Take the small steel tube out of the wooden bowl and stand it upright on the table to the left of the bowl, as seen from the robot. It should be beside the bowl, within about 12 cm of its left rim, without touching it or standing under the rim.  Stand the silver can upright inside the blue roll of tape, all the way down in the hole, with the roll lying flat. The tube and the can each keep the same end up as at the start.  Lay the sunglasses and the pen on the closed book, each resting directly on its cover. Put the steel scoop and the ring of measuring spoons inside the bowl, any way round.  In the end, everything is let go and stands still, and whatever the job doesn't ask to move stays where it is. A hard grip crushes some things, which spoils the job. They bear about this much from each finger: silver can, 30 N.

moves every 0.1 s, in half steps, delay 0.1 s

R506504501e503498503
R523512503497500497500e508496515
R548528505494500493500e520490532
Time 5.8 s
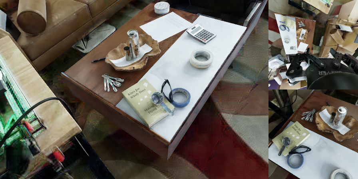C551 R443489425489595530416474548087e364430323

R584546507489498488500e534486556
R619568507484496485500e552482580
R647588507479492482500e571482601
R672606505477490481500e593488618
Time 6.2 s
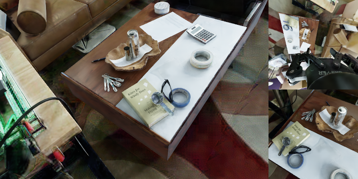C551 R455497425494597525415482550087e370428330

R689626501475486481500e615496625
R701646492474482484500e637510628
R707668483472478486500e656526624
R709688472473474488500e675544615
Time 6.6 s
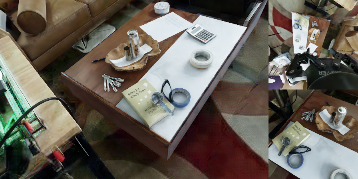C551 R482518422502599513411496545087e384428345

R652636481482480492500e632540582
R646652474485476495500e641556568
R647670462487472497500e650574553
R653708444487468497500e670596543
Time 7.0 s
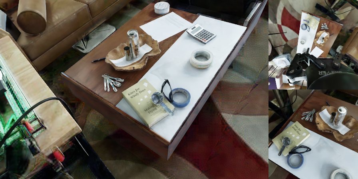C551 R503544416505600503407503535087e405435357

R618664458492476500500e636580528
R610686454494474501500e643600516
R601702450499470502500e644616501
R594730437500468502500e651640485
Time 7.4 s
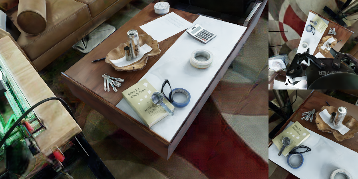C551 R519573406504600498403504523087e426448360

R582754428505468505500e650660467
R561686453507478503500e610626470
R548682458511478502500e598632461
R535676463513478501500e584634454
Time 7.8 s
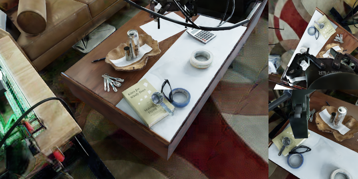C551 R525607393500600500401500511087e443466356

R522686462516476500500e577644443
R511692460518478500500e569652437
R504682464520482499500e557650435
R500658473518486498500e541636439
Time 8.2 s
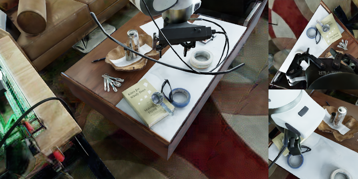C551 R524635386498600506400498501087e452484349

R502626483518488496500e527616449
R507592494515490494500e517590459
R513558501511492495500e510564471
R518528508507494496500e504538483
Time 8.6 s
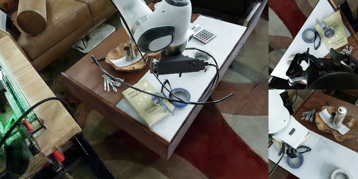C551 R520652382497599512400497497087e456498343

R521508510505496495500
R521500510503496495500
R516498509503496495500
R514500505
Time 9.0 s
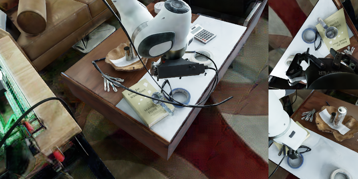C551 R521653383498599513400498496087e457501342

R513502503
R511502502
R509504502
R504504501
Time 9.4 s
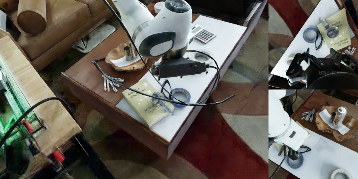C551 R523653383499599514400500495087e457501341

hold
hold
hold
hold
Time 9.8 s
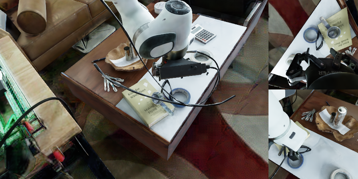C551 R523654383499599515400500494087e457502341

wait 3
R504516499500502500460
R510532500500504500460
R513564501500504500460
R515590501498504500460
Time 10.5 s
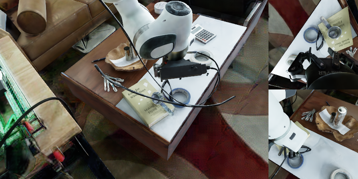C551 R524656383499599515400500495063e457506341

R511594502498502500465
R509588504498500500475
R511570504498500500485
R513554503
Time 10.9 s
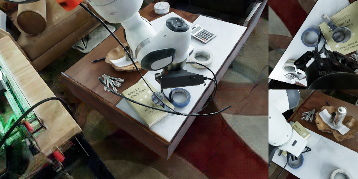C551 R524668383499599516400500497027e457516341

R513532503
R509518504
R507508503
R503502503
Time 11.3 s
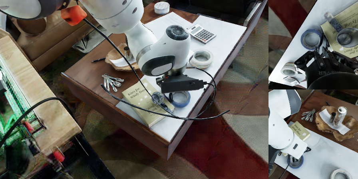C551 R525672383500599516400501497027e456521342

R501502504497498503472
R499502502497498503472
R497502503497500503476
R498502500497500503487
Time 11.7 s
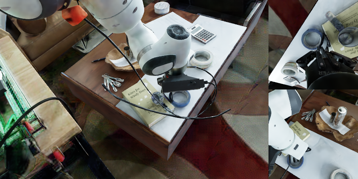C551 R525672384500599515400501496004e456522343

R499502496
R499502496
R501500496
R499500496
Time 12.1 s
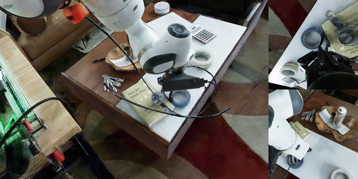C551 R525672384499599515400499496003e456522344

R499500496
R499500494
R499500496
R501486496
R501470496
R501440496
R500408498
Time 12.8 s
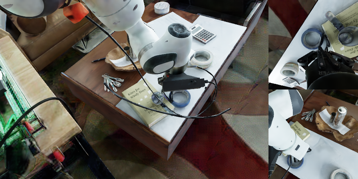C551 R526671383499599514400500496003e456519344

R495380503
R488360503
R473360500
R459366499501502506497
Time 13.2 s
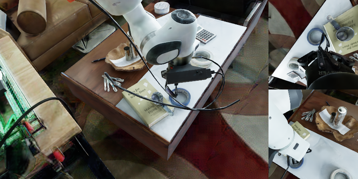C551 R530657383502599513400503495003e457509343

R443390501502502508497
R435410503504502507497
R439438504504502507497
R450458505503502505497
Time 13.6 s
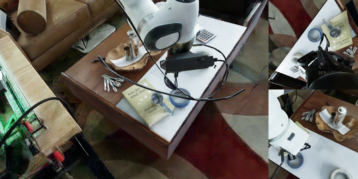C551 R527646382500599513400501495003e456497342

R463470507
R471476509
R478476509
R482476510
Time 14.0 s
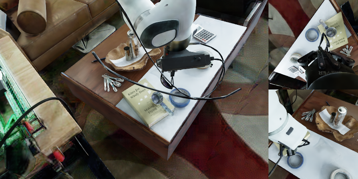C551 R524645382499599512400500496003e456493341

R486478509
R487484507
R490492502
R494500501
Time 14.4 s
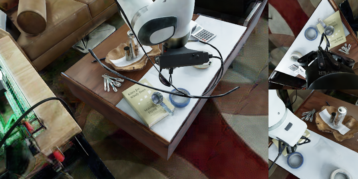C551 R522641383499599514400499497003e455491340

R498504500
R502506501
R504504501
R506504501
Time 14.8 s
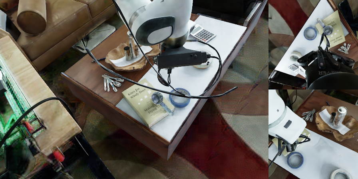C551 R521641383499599514400499497003e455490340

R506504501
R506504501
R506504501
R506504501
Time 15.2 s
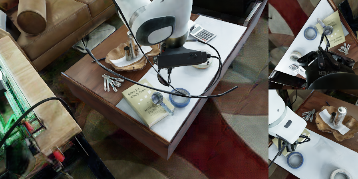C551 R522641383499599514400500496003e455490340

R506504501
R504504501
R502504501
R502506500
R500506500
R492508500500508500497
R481506498500516500497
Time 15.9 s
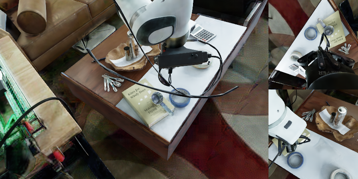C551 R522642383499599514400499497003e455491340

R464508494500534500497
R442508491500548500497
R421508486498562500497
R405504481498574500497
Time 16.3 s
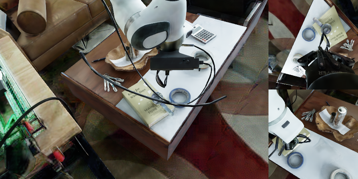C551 R517645383502599516402499518003e455491342

R398494478496580501497
R396486475494584501497
R403486473494584501497
R411488471494584501497
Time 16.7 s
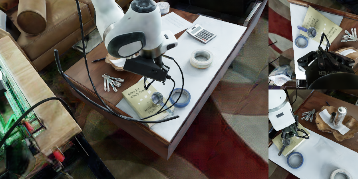C551 R503650383508599514418498557003e454489351

R425500470494570501497
R437512469494556501497
R454532472496536499497
R467552473496520499497
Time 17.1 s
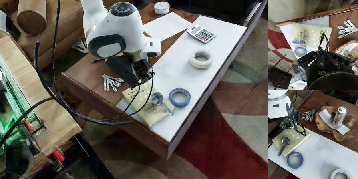C551 R493653382510599511439498579003e453490358

R482554473495512497497
R493550477495508497497
R504538483495506497497
R509530488497504497497
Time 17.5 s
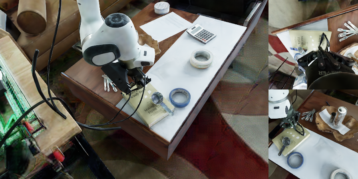C551 R490661380510599510442497581003e454496359

R511516487
R509508488
R507502488
R507498486
